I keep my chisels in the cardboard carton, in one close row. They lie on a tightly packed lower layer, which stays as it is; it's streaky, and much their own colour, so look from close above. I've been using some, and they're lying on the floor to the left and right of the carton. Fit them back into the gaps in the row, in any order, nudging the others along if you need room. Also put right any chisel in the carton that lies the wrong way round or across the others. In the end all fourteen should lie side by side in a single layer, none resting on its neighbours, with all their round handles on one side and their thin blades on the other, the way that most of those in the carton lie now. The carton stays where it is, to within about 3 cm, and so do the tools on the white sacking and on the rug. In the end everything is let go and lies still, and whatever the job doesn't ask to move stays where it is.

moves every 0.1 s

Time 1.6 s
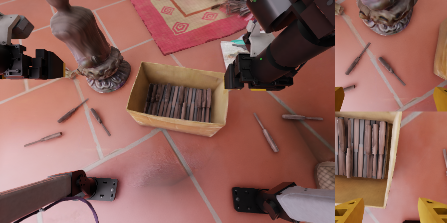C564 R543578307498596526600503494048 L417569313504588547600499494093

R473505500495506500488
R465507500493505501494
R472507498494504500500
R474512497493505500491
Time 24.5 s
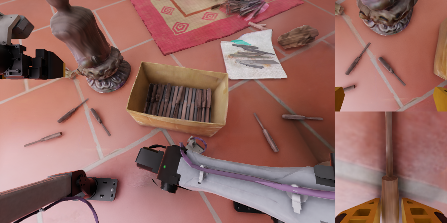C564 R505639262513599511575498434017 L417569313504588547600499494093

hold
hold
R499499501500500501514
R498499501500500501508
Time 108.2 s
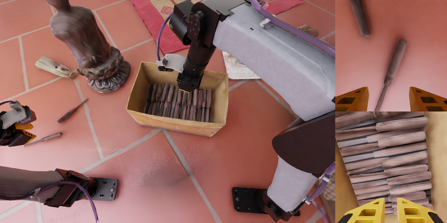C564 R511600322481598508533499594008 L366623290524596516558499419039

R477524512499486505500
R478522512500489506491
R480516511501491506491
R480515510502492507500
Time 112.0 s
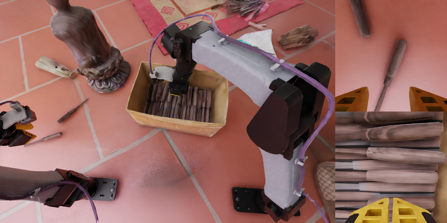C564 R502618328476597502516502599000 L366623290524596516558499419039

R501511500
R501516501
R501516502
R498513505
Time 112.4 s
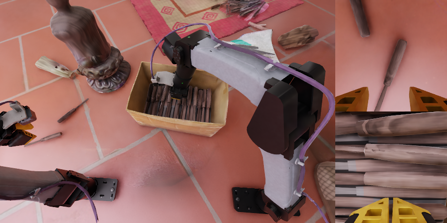C564 R502623327477597501516503599000 L366623290524596516558499419039

R497511505
R496506506
R495504505
R493502504
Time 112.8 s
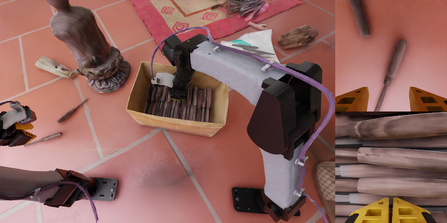C564 R502625328476597502516502599000 L366623290524596516558499419039

R491502503
R489502503
R487502504
R488504505
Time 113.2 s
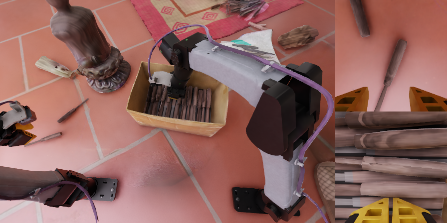C564 R499623329474596505515499599000 L366623290524596516558499419039

R492509503
R496513502497501498500
R498516500496501497500
R499516501496501497500
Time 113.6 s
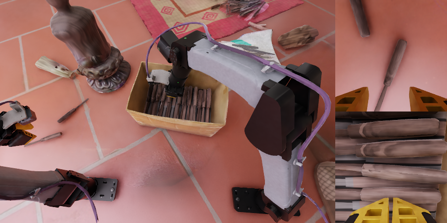C564 R498622330473596506515498599000 L366623290524596516558499419039

R499515500496501497500
R500515499496502497500
R501513498496501497500
R501511497497501497500
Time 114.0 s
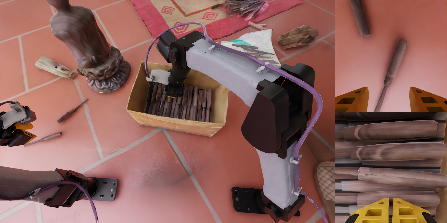C564 R497623331473596506515498599000 L366623290524596516558499419039

R501511497497501497500
R502511497497501498500
R501511497498501498500
R501511497498500498500
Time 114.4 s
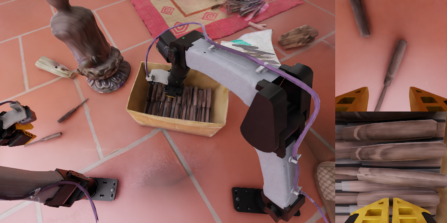C564 R497623331473596505516499599000 L366623290524596516558499419039

R501504497498500498500
R502498497498500498500
R504496496
R506494496
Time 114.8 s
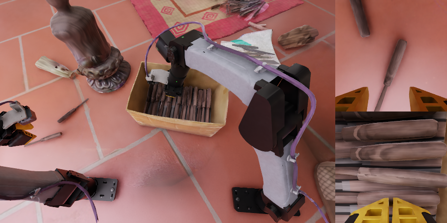C564 R497623331474596504516500599000 L366623290524596516558499419039

R510494495
R513494495
R517494494
R519494492
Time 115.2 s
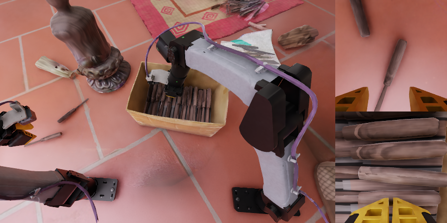C564 R498623330474597504516500599000 L366623290524596516558499419039

R518495492
R514494495
R510496497
R508498497
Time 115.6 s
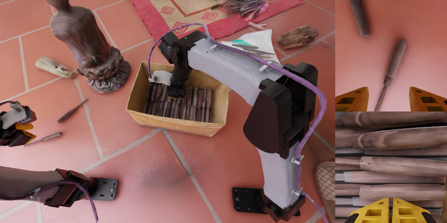C564 R500623329475597503517501599000 L366623290524596516558499419039

R508501497
R507504498
R506506499
R503504501502498501500
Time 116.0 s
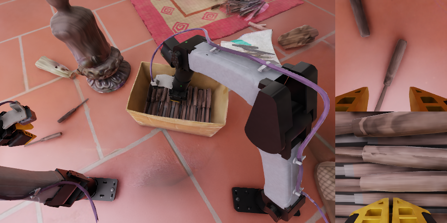C564 R502627326478598500517504598000 L366623290524596516558499419039

R500497505504498502500
R500495506504498503500
R501495505504498502500
R501495505504498502500
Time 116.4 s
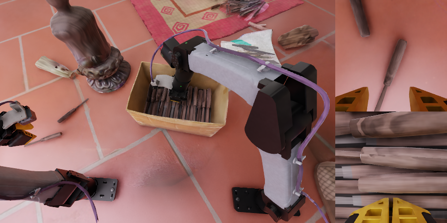C564 R502627327478597500517504598000 L366623290524596516558499419040

R501495505504498502500
R501495505504498502500
R501495504503498502500
R501495504503498502500
R501495504503499502500
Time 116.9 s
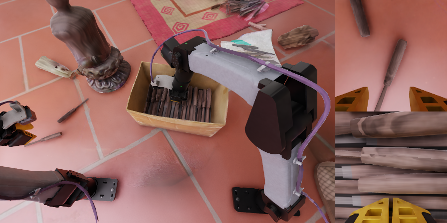C564 R502627327477597500516504599000 L366623290524596516558499419040

R501495504503499502500
R501495504503500502500
R501495504
R501495503
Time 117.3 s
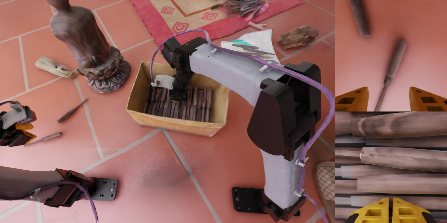C564 R502627327476597502515502599000 L366623290524596516558499419040

R501495503
R501496501
R500496500
R500496498
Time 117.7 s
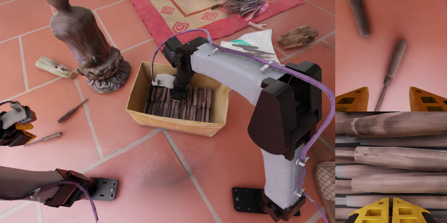C564 R502627328475597503516501599000 L366623290524596516558499419040

R500496498
R498496499
R495496500
R493496501
R490496502
R488496504
R488498504
R488502501
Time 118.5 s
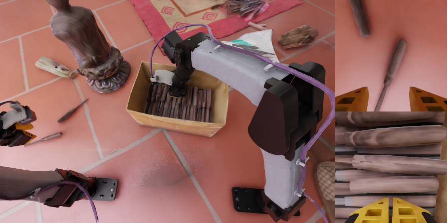C564 R501624331473596506516498599000 L366623290524596516558499419040

R489508498496500497500
R491513495495500497500
R494517494494501496500
R497519493494501496500
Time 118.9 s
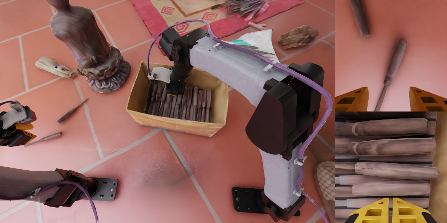C564 R499621332472596508515496599000 L366623290524596516558499419040

R497519494494501496500
R496518495495501497500
R496518495495501497500
R497515495495501497500
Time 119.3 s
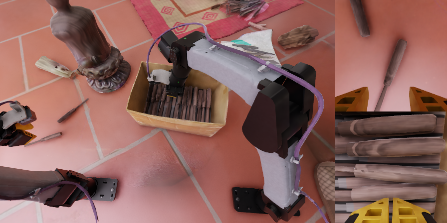C564 R498623331474596506515498599000 L366623290524596516558499419040

R498509497497501498500
R499508496497500498500
R500508497
R500508497
